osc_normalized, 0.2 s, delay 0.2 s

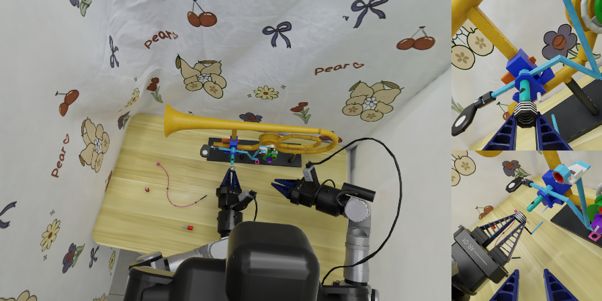R 396 -106 222, 40 86 -30, 73 -50 -47, 25. L 443 49 172, 100 0 1, 1 -77 -63, 20. Camera 20 56 1292, 41 2 -91, 7 -100 1

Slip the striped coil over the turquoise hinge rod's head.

[0.000, 0.000, 0.000, 0.000, 0.000, 0.000, 0.54, 0.014, -0.002, 0.004, 0.000, 0.000, 0.000, 1.00]
